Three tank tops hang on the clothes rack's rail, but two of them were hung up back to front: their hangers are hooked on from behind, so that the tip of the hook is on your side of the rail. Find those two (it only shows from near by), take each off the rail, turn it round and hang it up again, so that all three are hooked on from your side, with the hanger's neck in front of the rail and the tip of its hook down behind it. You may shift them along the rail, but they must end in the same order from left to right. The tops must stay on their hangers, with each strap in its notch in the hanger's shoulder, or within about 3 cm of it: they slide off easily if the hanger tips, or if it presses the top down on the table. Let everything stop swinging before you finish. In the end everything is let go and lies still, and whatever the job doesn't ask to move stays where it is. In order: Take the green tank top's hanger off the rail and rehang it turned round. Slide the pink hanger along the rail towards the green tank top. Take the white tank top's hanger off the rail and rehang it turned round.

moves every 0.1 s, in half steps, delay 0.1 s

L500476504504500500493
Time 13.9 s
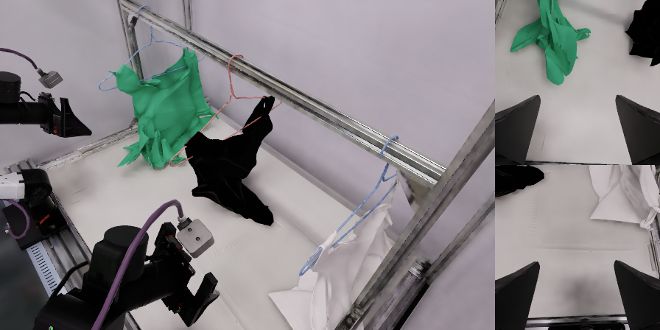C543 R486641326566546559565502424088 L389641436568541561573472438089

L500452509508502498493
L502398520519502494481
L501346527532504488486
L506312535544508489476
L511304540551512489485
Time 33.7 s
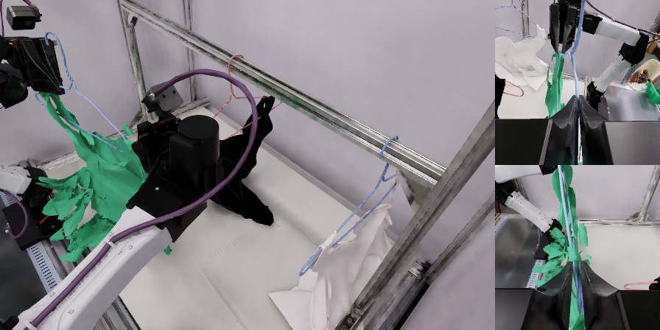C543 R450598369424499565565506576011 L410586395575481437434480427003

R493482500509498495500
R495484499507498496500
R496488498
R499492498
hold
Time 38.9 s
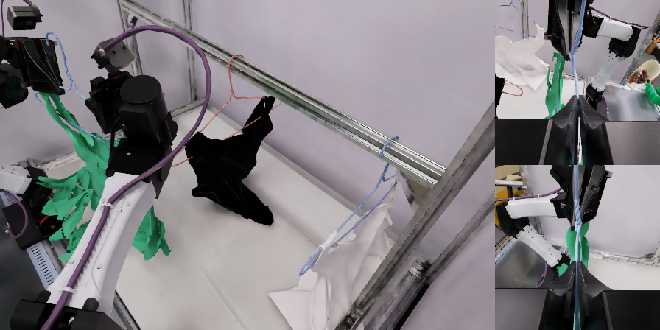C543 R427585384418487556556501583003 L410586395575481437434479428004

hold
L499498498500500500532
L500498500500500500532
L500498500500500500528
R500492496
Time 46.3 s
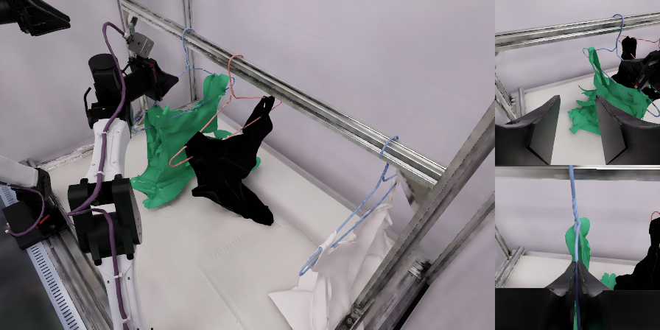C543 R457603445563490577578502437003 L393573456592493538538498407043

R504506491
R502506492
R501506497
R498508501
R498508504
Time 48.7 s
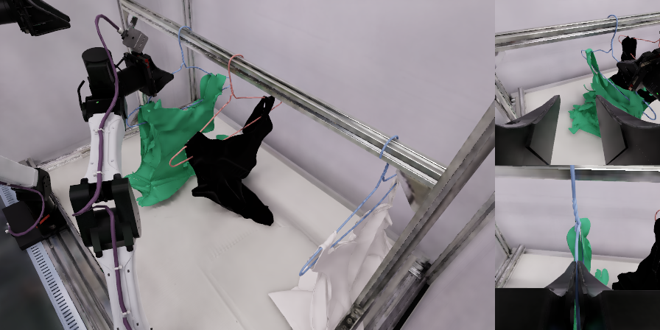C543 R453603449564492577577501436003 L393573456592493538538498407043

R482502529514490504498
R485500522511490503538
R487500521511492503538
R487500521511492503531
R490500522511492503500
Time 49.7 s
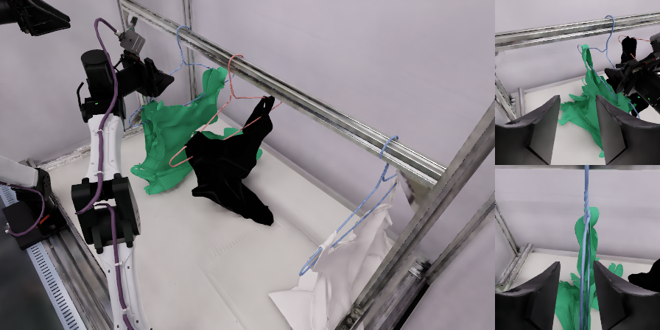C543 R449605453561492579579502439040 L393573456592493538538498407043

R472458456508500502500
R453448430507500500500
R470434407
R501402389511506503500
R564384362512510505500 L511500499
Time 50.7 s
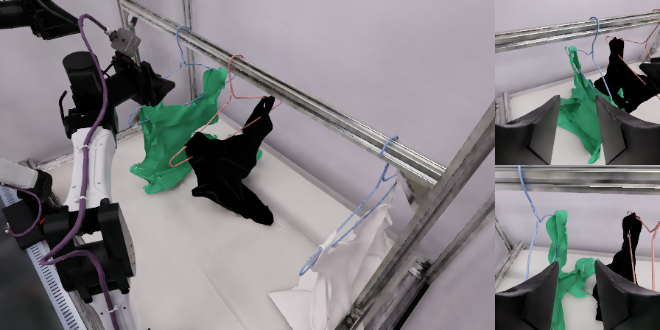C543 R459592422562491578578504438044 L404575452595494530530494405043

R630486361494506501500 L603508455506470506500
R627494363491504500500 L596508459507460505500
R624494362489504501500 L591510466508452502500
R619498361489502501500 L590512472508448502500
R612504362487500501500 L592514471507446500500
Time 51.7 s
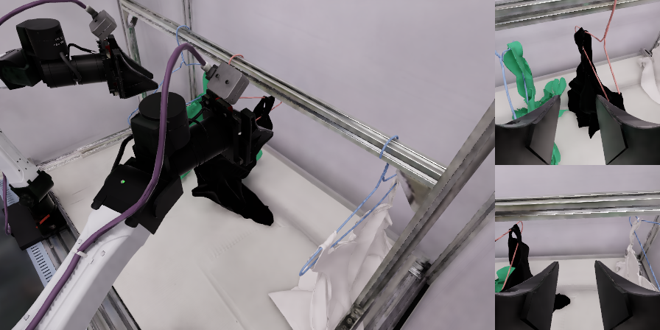C543 R513584364575493566567503425044 L454591415589505544544503410043

R557526370488486507500 L591508462498458485500
R545524373490484506500 L587504471495460482500
R524520385492480507500 L580510498495464482500
R508512394493478504500 L575516515493468483500
R489506416495478503500 L565518532493478483500
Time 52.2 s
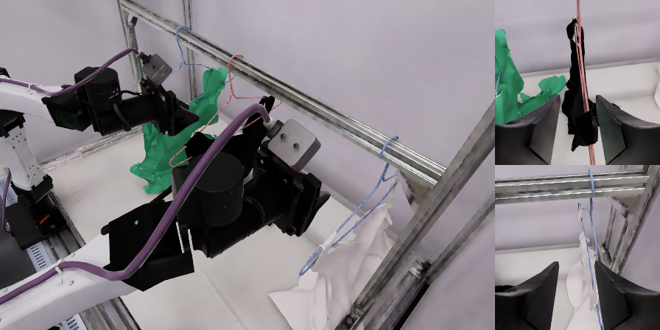C543 R531587332580499561561502420044 L475605406578505562562508422043

R479502431496478500500 L558510545492488482500
R474496459496480498500 L546498557494492481500
R473492474497484495500 L540488553494496481500
R477490492497486495500 L533486534496500484500
R481490499497490495500 L531488517498504488500
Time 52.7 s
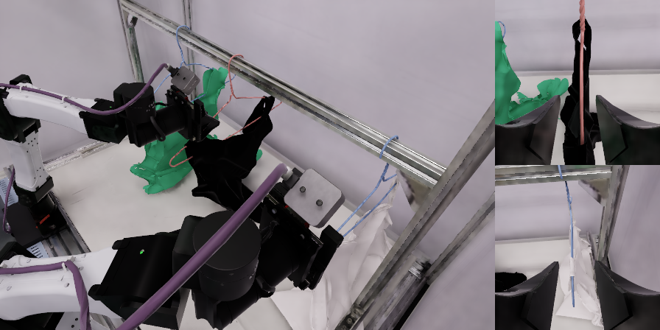C543 R531589318576501565565504424044 L484612414571504570570505429043

R487490498497496495500 L522486506497506490500
R492490498497500495500 L515478503497506490500
R495490496497502495500 L509474504497504490500
R496490493497504495500 L507474505497504490500
R496490493497502495500 L507474505497504490500
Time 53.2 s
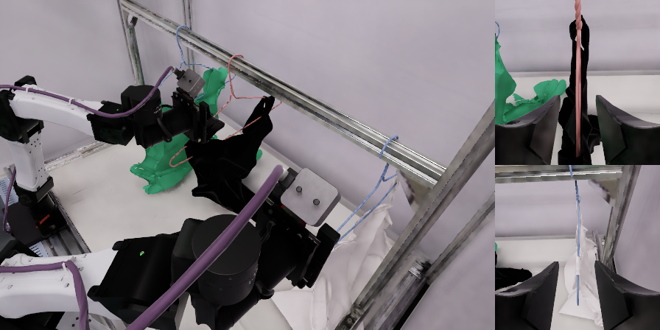C543 R529588319573501569569504427044 L487614414572504569569505428043

R495490496497502495500 L507474505497504490500
R496492498 L506474503497502490500
R496496500 L505478501498502492500
L503488498
hold
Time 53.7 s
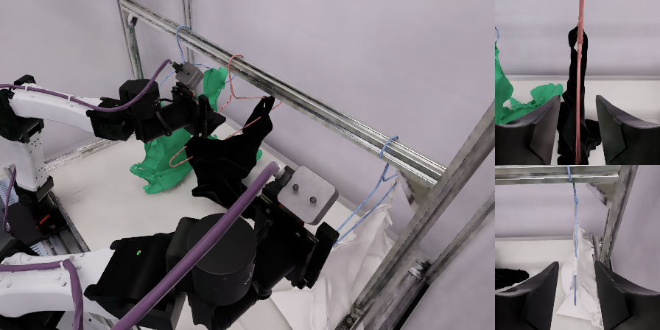C543 R529587318573501568568502427044 L487610415573502568568500427043

L500506500
L500506500
L500506500
L500506500
L500506500
L500506500
L500506500
L500506500
L500506500
L498504501
L498504501
L498504501
L498504501
L498504501
L498504501
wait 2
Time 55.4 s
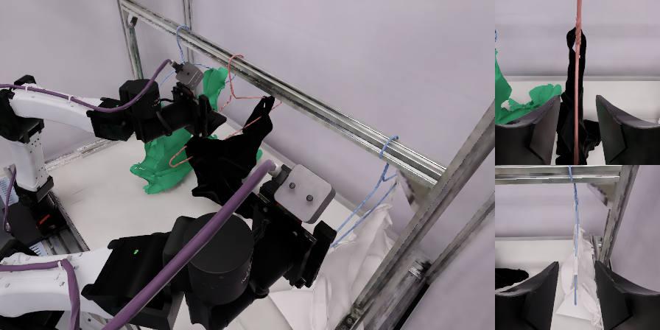C543 R529587318573500568568501427044 L488610415573502568568500427043

hold
hold
hold
L497498502500500500478
L498498504500500500478
L498498504500500500462
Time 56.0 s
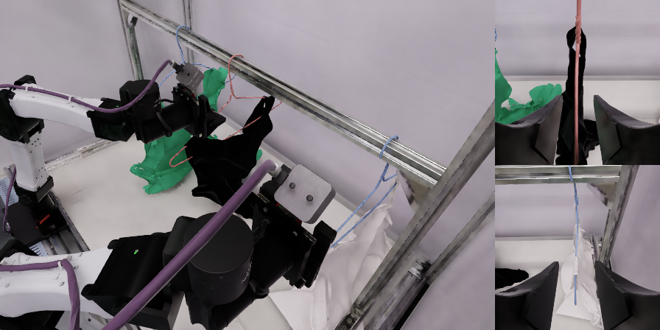C543 R529587318573500568568501427044 L488611415573502568568501427030

L497494502502500499477
L497494502502500499487
L496494500
L496494500
L496494500
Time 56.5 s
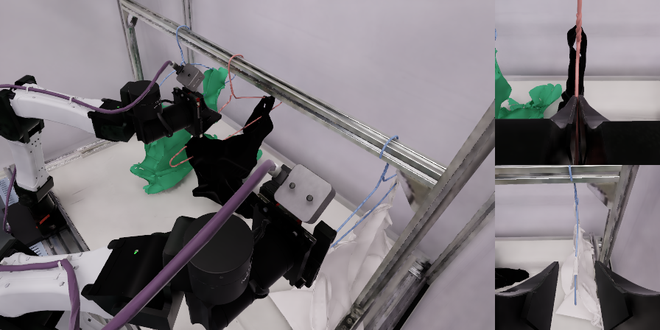C543 R529587318573500568568501427044 L488611415573502568568500427003

L496494500
L496494500
L496488500
L495484503
L487480510
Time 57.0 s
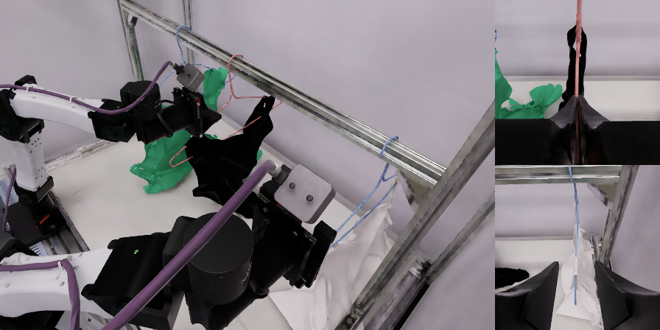C543 R529587318573500568568501427044 L488611415573502568568501427003

L480478518
L466480533
L455480546
L445482557
L444482560497498495497
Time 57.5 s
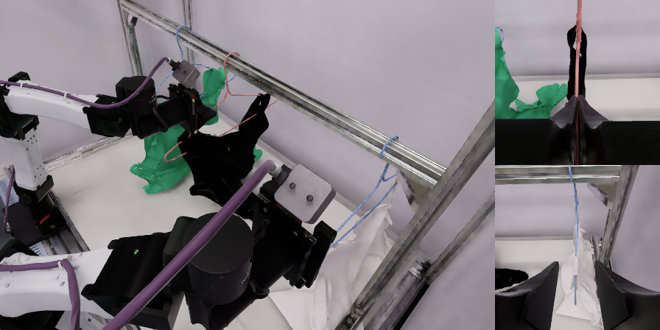C543 R529587318573500568568501427044 L484611420573503568568503427004

L448482558496500493497
L450482554498502492497
L459484544498504492497
L465488539498504492497
L479494524498504492497
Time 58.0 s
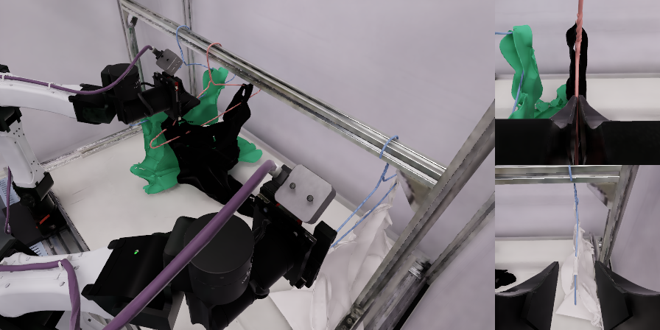C543 R529587318573500568568501427044 L473611432572504569569504428004

L491498512498504492497
R516516516 L498500504498502492537
R532530532 L502498499497500495537
R564556560 L493490492497500495535
R590572577501502502500 L485474486496500493507
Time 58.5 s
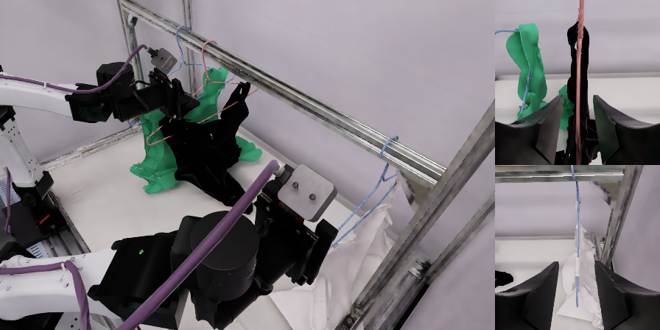C543 R530590321572501569569502428044 L470612434573503568568503426039

R606568580501508497500 L462458462497500495500
R617562576502512496500 L439446442497500495500
R607544563504514491500 L414436413
R592524556505514488500 L398434402
R565494541506512483500 L401450416497494499500
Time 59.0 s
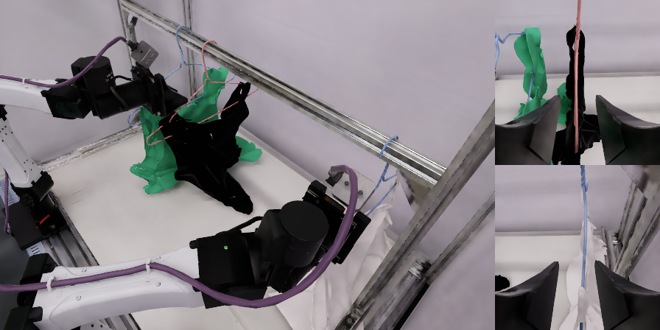C543 R548608338570508571571507430044 L461604425575501566566501425043

R547484530507510484500 L416468433499492503500
R528478516506508487500 L449488467500488504500
R516474507506506487500 L474500487501490506500
R506474503506504490500 L492504498501492506500
R503476505506502490500 L497502499500494504500
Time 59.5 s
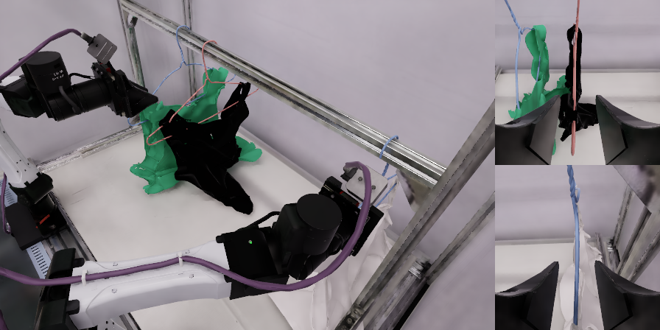C543 R555610342573506568568505427044 L449597414575500566566499425043

R501480506505500493500
R501480506505500493500 L502498496
R499484505503500494500 L503496494
R499490505 L505496493
R499496503 L507502492
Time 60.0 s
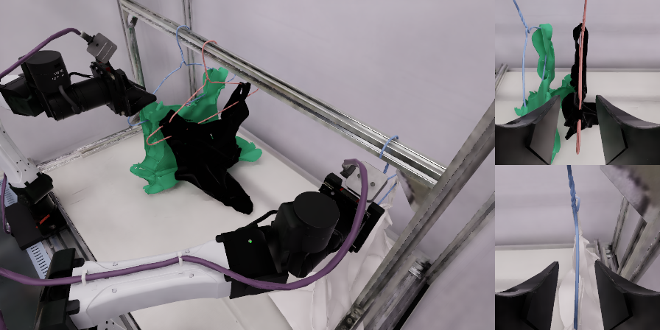C543 R556608343573502568568504427044 L448597415573501569569500427043

L508506493
L504504495
R499504498
R499504498
R499504498
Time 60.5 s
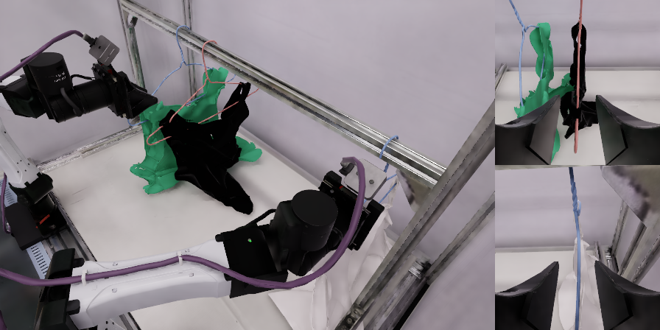C543 R556607343573501568568503427044 L449598414573501568568501427043

R499504498
R499504498
R499504498
R499504498
hold
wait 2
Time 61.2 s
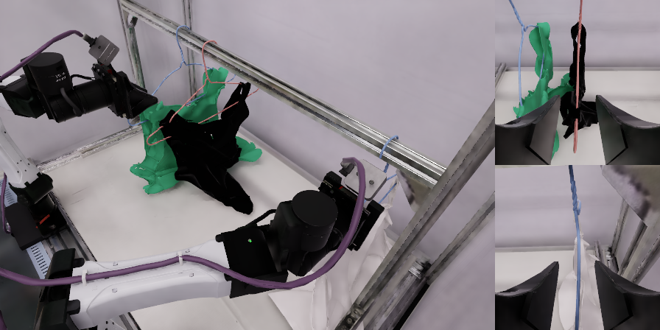C543 R556607343573501568568503427044 L449598414573501568568501427043

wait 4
R500508500499500503479
R504514500498500501479
R503512501500500500462
R503508501500500500477
R503498501501500497486
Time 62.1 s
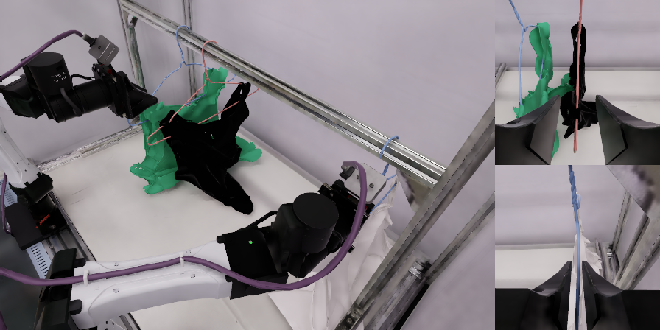C543 R556609343574503568568504426009 L449598414573501568568501427043

R503494501
R503494501
R501494502
R501494502
R501494502
R503476501
R503458501
R502438503
R502420508503500498498
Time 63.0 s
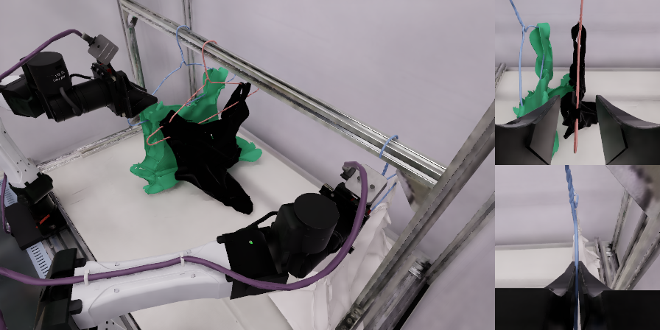C543 R556609343574503567567505426003 L449597414573501568568500427043

R500416512507498496498
R498422513510496497498
R495440524516490504498
R495454535520484511498
R495462551527478519498
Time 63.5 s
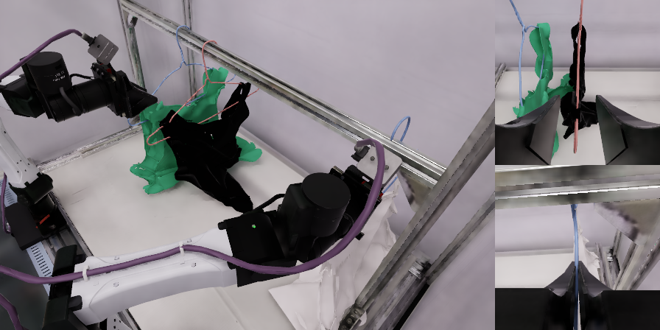C543 R557600344573502568568508427003 L449597414573501568568500427043

R493464564533474525498
R491462572535472529498
R485460575537472532498
R476464571537478532498
R468472565536484535498
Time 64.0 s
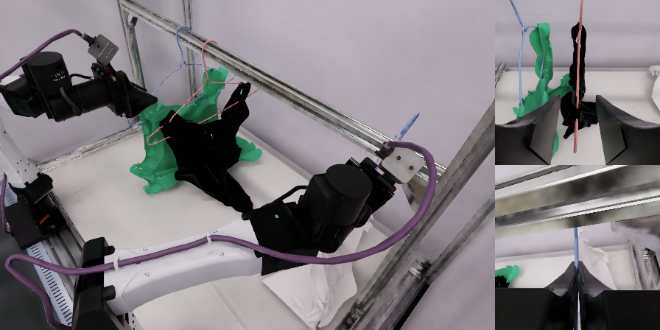C543 R559601354564505576571532438003 L449597414573501568568500427043

R455484558539490535498
R450496554541494539498
R445516550543498542498
R439512546545502543498
R442492540548506532498
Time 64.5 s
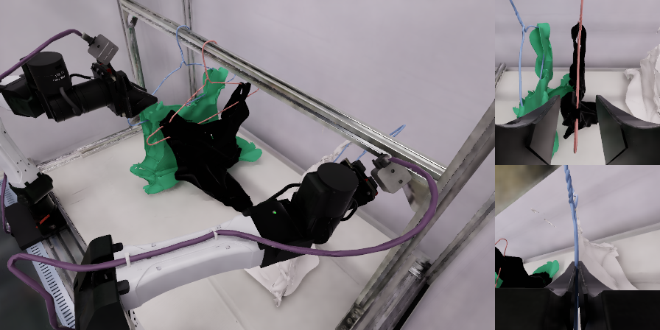C543 R552611366558509581560562450003 L449597414573501568568500427043

R447476537548510523498
R454458524546512513498 L508500498500506500500
R457450513541514507498 L513498495499510498500
R444438486535512501498 L525492488497524495500
R432428465531510494498 L538484478496538493500
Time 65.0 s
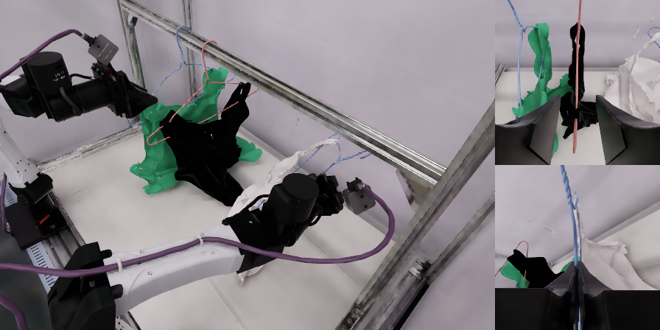C543 R541620372560509580543580459003 L449597413574501567567500426043

R412426440526504492498 L549474469494554490500
R399428429522500490498 L552464461492566486500
R399432420514494488498 L547458445493578483500
R405446414504490486498 L539456432493586483500
R412452419496484484498 L525456419494590485500
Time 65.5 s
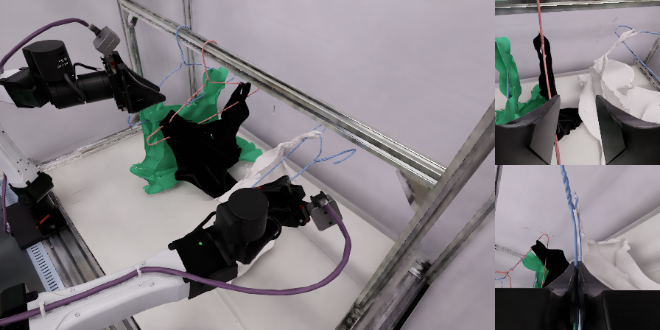C543 R524611360561497579547581466003 L457593409591498542542494409043

R411460433492478482498 L513454410497592486500
R406460452484470477498 L495456404498594488500
R401452464480466472498 L480458401500594488500
R400442474477462465498 L459462404501596490500
R396428479477458456498 L443464404502596492500
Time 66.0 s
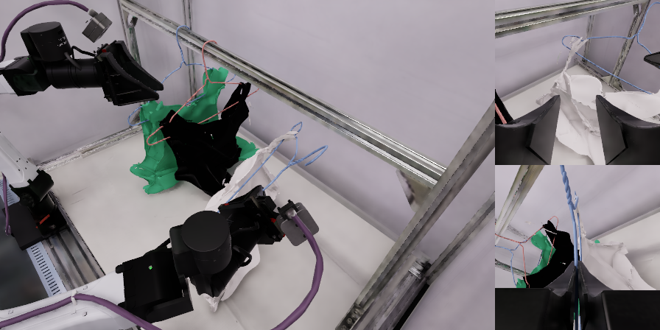C543 R510603347553494585560573467003 L458585397599491494494490401043

R393434485477456448498 L424468408505596493500
R394446492477454444498 L409472409509594495500
R398460499480452440498 L397482416510592497500
R400468502481452439498 L390488425512588498500
R402472505488450438498 L396498440513578502500
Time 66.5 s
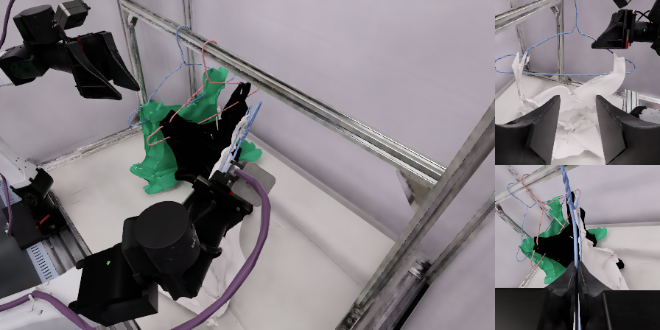C543 R492593345527492596586546480003 L446579384584487447446493416043

R405474508490452439498 L403502452513568502500
R403476512495450443498 L423504466511552503500
R401478513500450447498 L440510476507540505500
R399476512504448454498 L463508487505526504500
R399478509506450462498 L481508495503514505500
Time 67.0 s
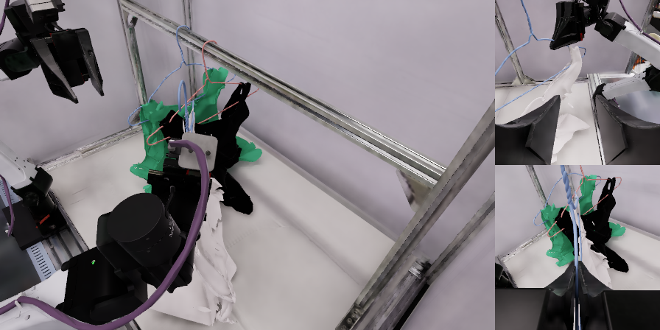C543 R475591347495493600598518507003 L431578377561490421421499439043

R403484507507452475498 L493506500500508504500
R407492507504452486498 L499506503
R420494509502458492498 L503508505
R431496512501462495498 L504508507
R448496514502470496498 L506508506
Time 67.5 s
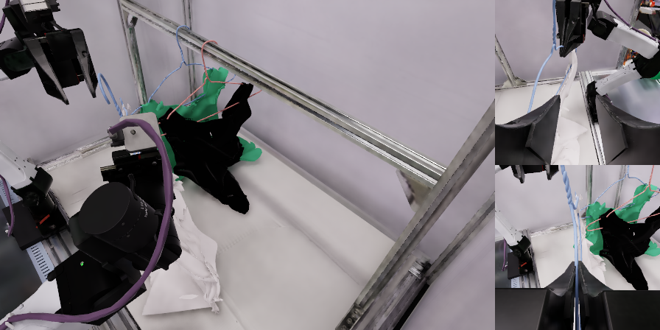C543 R456589348460492591591503540003 L429578376556491418417499444043

R462492515501476497498 L506508503
R479488516502486499498 L505506501
R488486516501490502498 L505506501
R496488514501496502498 L505506501
R500486512501498502498 L505506501
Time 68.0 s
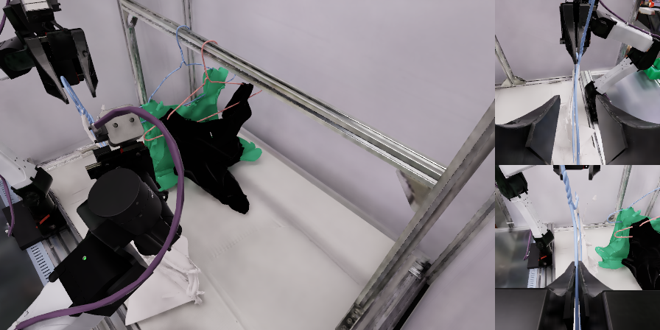C543 R447590349442493581582500558003 L429578377556491418417498444043

R504486511 L505506501
R507484512 L505506501
R508484509 L504504502
R508484509503506501498 L503504501
R507482508503506501498
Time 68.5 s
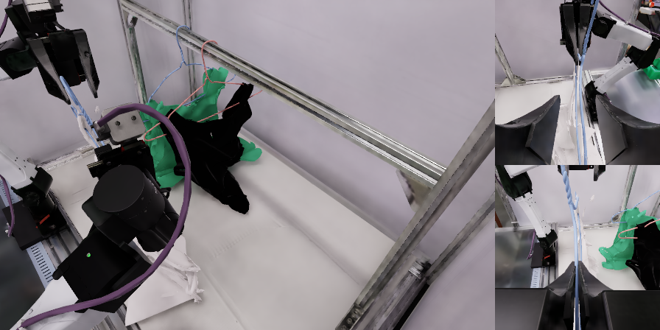C543 R446590349440493580580502560003 L429578377556491418417497444043

R507482508504506500498
R507484508503506501498
R507490505
R505496504
hold
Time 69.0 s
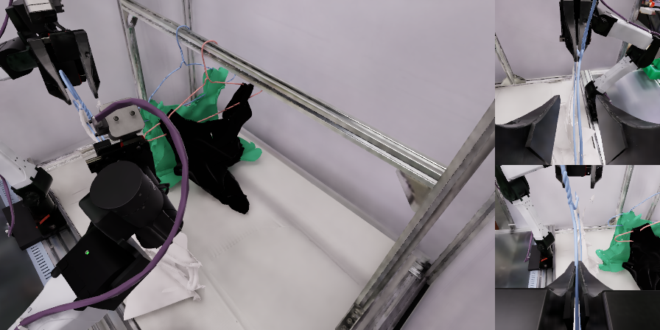C543 R447588350442492581581500558003 L429579377556492418417497444043

hold
hold
hold
hold
hold
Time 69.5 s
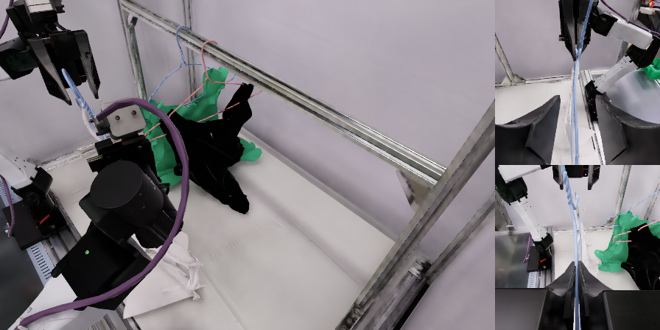C543 R447588350443492582582501557003 L429579377556492418417497444043

hold
hold
hold
hold
L510508481500498500496
L522516462
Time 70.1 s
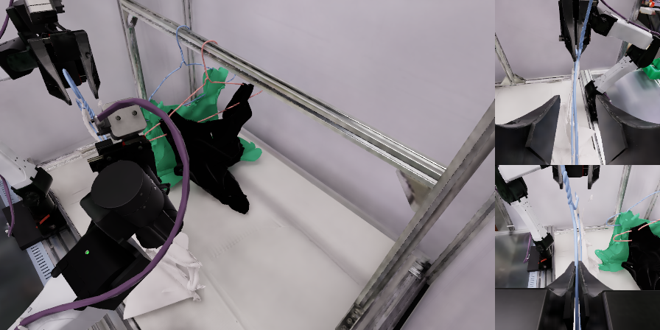C543 R447588350443492582582501557003 L429579377556492418417497444043

L531522450502498499491
L538526450503496501493
L539522471503492501488
L531518487503490501492
L520512498503490501485
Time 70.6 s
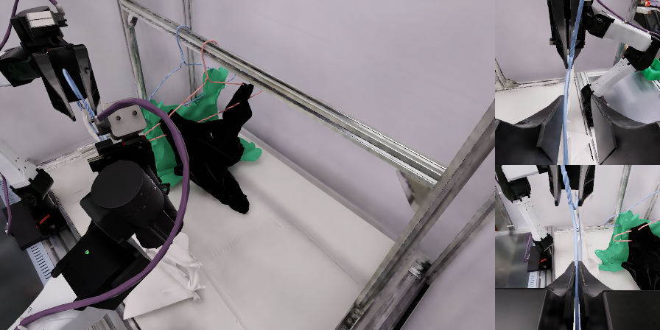C543 R447588350443492582582501557003 L433582368554492417416496446030

L512506500502494499490
L507506500502496499493
L504506500
L503504498
hold
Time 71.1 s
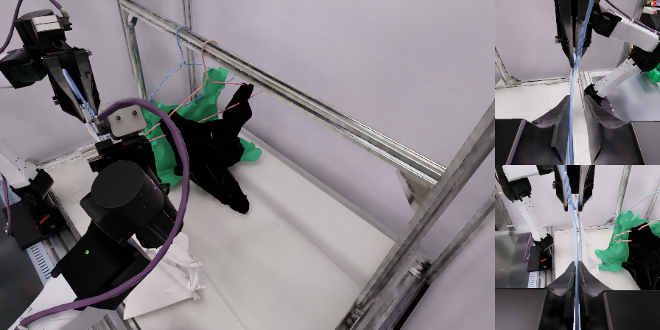C543 R447588350443492582582501557003 L435583368557492418418496443018

L502500499503498498482
L500500500502500499482
L500500500502500499490
L496500498
L496500498
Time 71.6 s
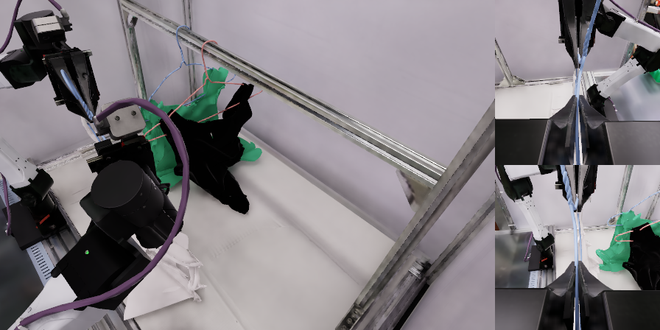C543 R447588350442492581581501558003 L435583368558492419419497442004

L496500498
R503500501500502500533 L496500498
R503500501500502500533
R503498501500500500528 L497498499
L498490501
R500500500 L498486501
L498486501
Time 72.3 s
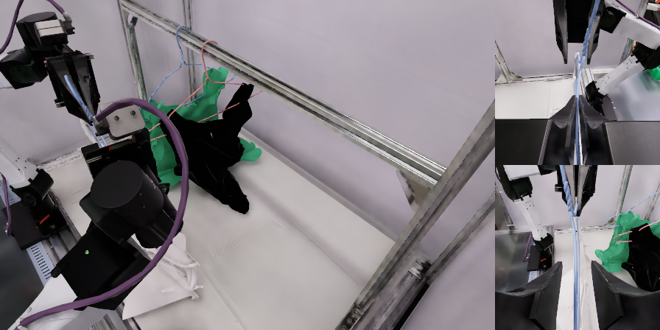C543 R447588350442492581582500558035 L435585368558495419419495442004

L497486499
R516470500498506501509 L497486499
R531438498500512500509 L498488501
R574424501499534503507 L511488496498498497497
R610438504495550507500 L526490492499496498497
R635466499494562510500 L549494486498492501497
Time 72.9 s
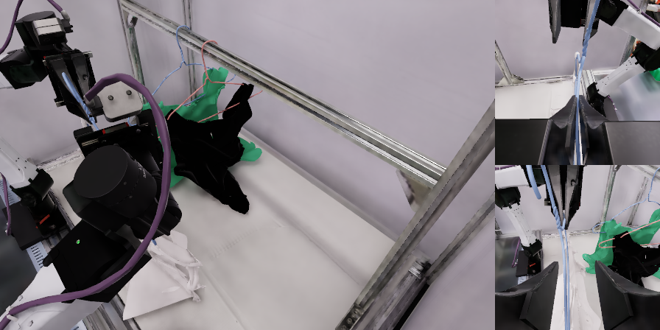C543 R454578350452491587588495547044 L436584367558493419418497442004

R643482492494564513500 L567494485497486502497
R646498477495566515500 L589494486497480502497
R649500466496570514500 L601492491496474500497
R649502447498574508500 L612486494495470499497
R645502435498574508500 L617486495495466499497
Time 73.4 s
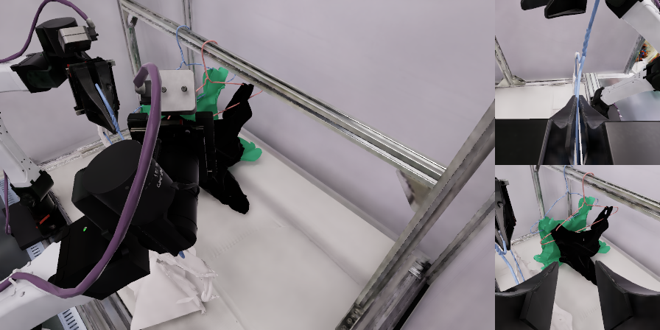C543 R481573346496491600600498504044 L449586362561495421421494439004

R632506425497570506500 L622482499495464499497
R620508420497566506500 L626480502495462499497
R590512432499552505500 L625480509495458499497
R566512446499540505500 L623484513495456499497
R533512469499522505500 L615490520496454500497
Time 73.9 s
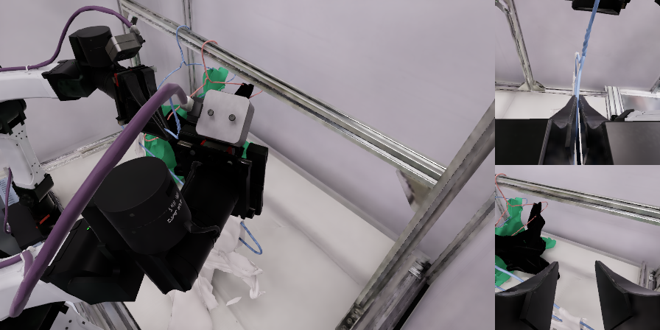C543 R504572333539492592592499461044 L473585359574494433432492427004

R518510483500512504500 L610494527497452502497
R509508492499504503500 L600500537498446501497
R509508495 L590502545498444501497
R507510496 L572508558500438500497
R507510496 L559508567500434500497
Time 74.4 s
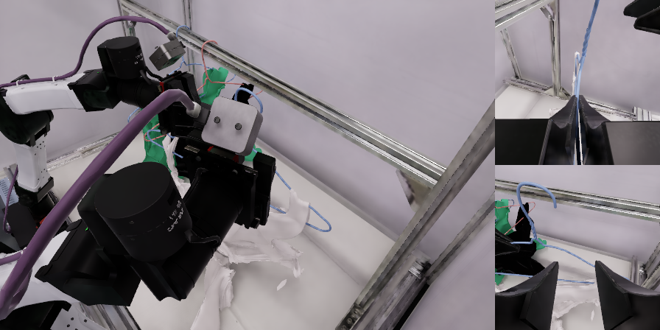C543 R506572331544492589589499455044 L493587362588493454453491412004

R507508496 L539508584502428499497
R505508497 L522502595501424497497
R504508500 L505496605501422497497
R504508500 L496498610501420497497
R503506501 L487496611502422496497
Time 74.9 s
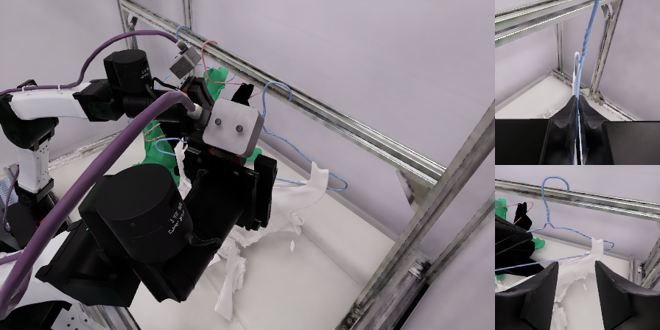C543 R507572330545493589589499454044 L501591373599496490490492401004

R503504501 L478488611500424493497
R501504502 L473482605500428493497
L469482598500432493497
L466482586499440494497
L467486574500446496497
